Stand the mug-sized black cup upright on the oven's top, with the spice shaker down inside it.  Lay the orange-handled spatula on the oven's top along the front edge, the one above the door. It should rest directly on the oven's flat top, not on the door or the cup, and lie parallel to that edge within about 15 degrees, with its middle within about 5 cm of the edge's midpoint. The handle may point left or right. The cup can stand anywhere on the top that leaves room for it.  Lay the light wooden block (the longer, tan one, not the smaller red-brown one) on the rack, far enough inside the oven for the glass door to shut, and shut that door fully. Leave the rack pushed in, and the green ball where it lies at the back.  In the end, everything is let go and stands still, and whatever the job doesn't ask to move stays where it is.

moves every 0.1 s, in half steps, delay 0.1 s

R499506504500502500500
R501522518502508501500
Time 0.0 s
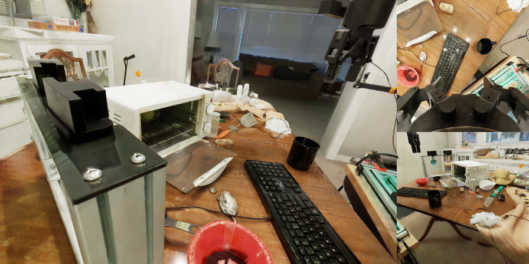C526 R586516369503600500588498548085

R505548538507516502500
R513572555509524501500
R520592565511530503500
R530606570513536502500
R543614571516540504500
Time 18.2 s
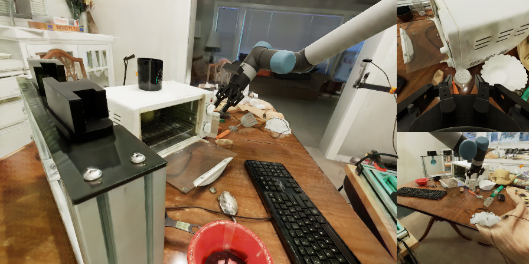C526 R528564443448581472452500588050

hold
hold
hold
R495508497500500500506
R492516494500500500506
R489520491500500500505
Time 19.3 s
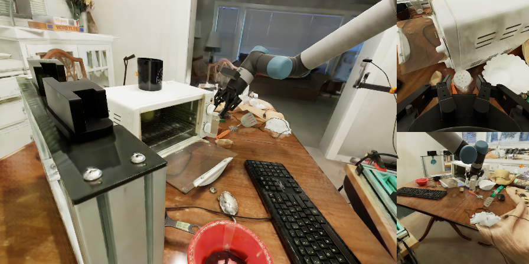C526 R526569442448581472452500588056

R494510494
R494508494500498500460
R496504495500498500460
R499500496500500500460
R499500496500500500462
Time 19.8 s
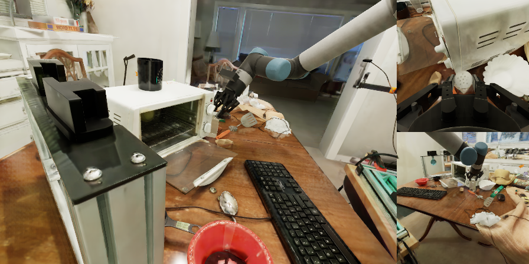C526 R525570441448581471452500587038

R499500496500500500463
R499500498500500500463
hold
hold
hold
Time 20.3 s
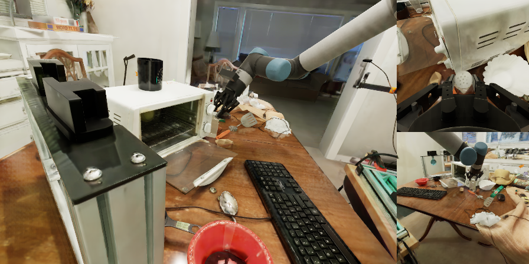C526 R525570441448581472452500588037

hold
R499488498
R499476498
R500466500
R501472502
R499482502
R499490502
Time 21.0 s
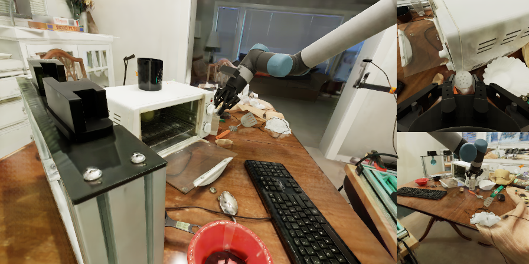C526 R525567440449581471452501588037

R499492504
R499492504
R499492504
R499494502
R499496502
hold
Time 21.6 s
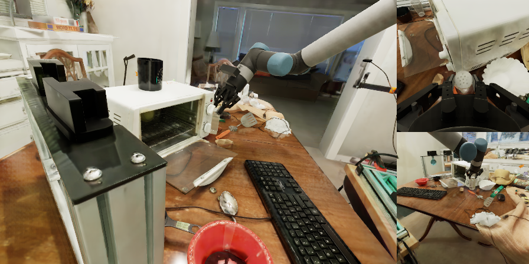C526 R525566441448581471452500588037

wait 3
R500480506
R495428518501504498490
R490356530501510496490
R491290532503516495490
R500248519503518497490
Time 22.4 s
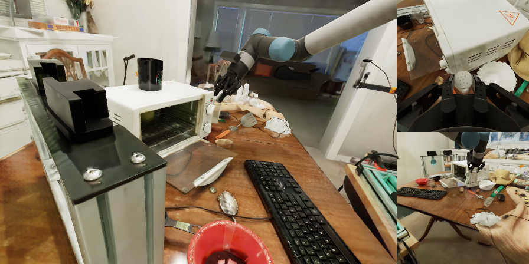C526 R524549444449582474455501589037

R512234498503520497490
R523250478501518498490
R526296469501516498490
R521366473499510498490
R510440486
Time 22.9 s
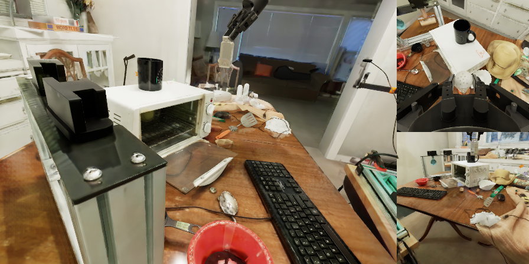C526 R527495442447583483468500595037

R503488497
hold
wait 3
R487502500
R449500497502502499490
R395498490502506499490
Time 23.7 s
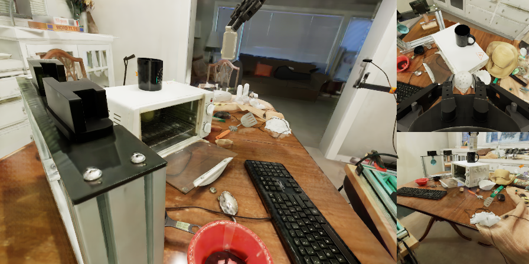C526 R526490441448583483470500595037

R342498477502510499490
R309500456500514500490
R292502434499514502490
R293506417497514505490
R311510409496512507490
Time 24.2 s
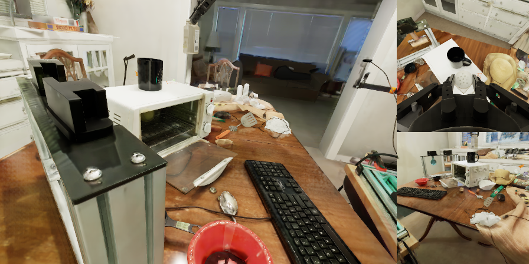C526 R489489433445583489478499598037

R349510416497510505490
R402508440497506503490
R456506472
R487506491
R497506497
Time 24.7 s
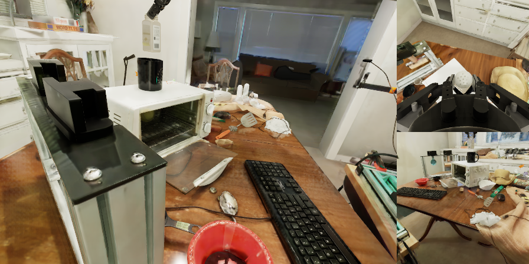C526 R464490419442581491484500599037

R497506497
R497506497
R497502497
hold
hold
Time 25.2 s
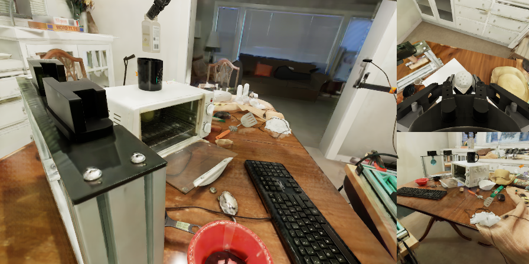C526 R463490419442581490484500599037

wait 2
R500514500
R500526500
R500534500
R500530500
R502528499
R502524499
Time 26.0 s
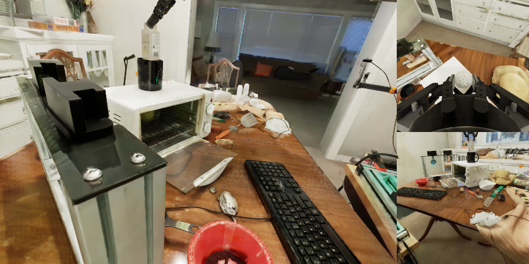C526 R463497419442581490484501599037

R502524499
R502524499
R502528499
R502528499
R502528499
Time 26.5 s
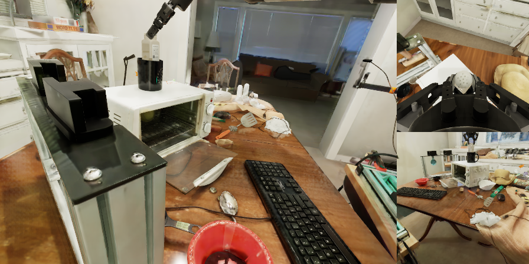C526 R463504419442581490484501599037

R502524499
R502526499
R502528499
R502532499
R500530500
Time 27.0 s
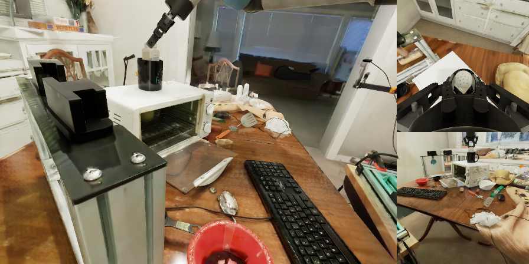C526 R463510419442581490484500599037

R500530500
R500528500
R502524499
R500518500
R500516500
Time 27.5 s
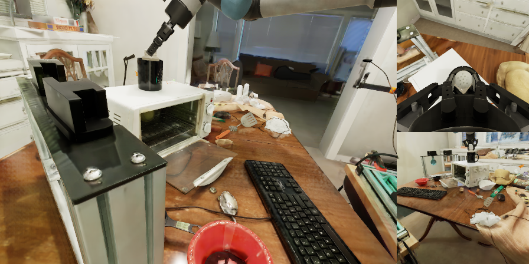C526 R463515419442581490484500599037

R500510500500500500514
R502506499500500500511
R502502499500500500511
R502502499500500500505
hold
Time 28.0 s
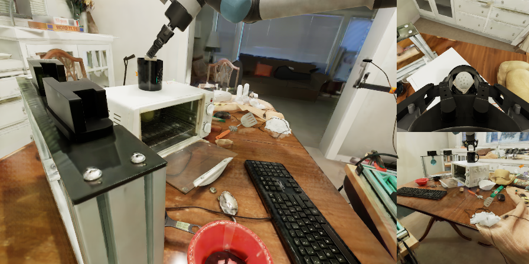C526 R463517419442581490484500599048

hold
hold
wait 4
R501486502
R501474502
R500478500
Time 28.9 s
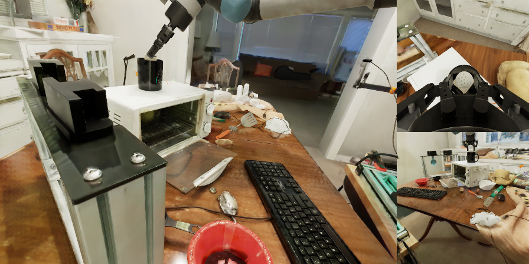C526 R463516419442581490484500599048

R500476500
R501472502
R501462502
R501476502
R501486502
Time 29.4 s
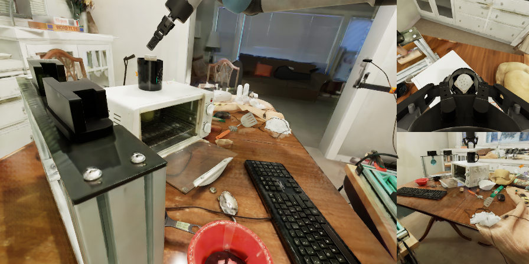C526 R463510419442581490484500599048

R499496502
R499496502
hold
hold
hold
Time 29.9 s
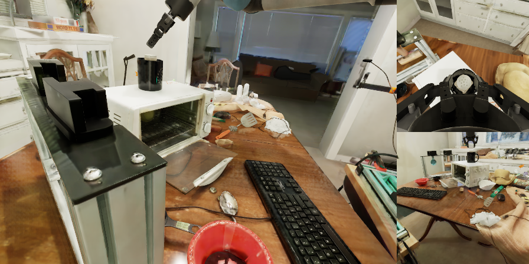C526 R463509419442581490484500599048

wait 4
R502502501499502498500
R511504507495510497500
R522508516492518494500
R535510525486528490500
R547510530481536487500
R559512534479544486500
R568512538476550484500
